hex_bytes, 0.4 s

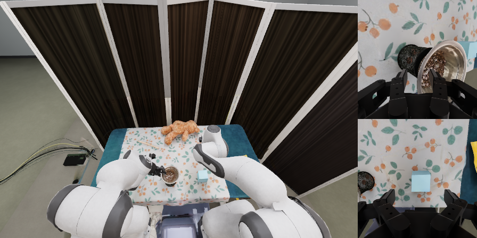R 188 891 478, 0 100 -1, 100 0 4, 85. L -115 995 418, 55 84 2, 84 -55 3, 38. Camera 1131, 1 71 70, 100 -1 0

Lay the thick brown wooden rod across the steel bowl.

80080080080080080000084273E57E83C7CB8C862D
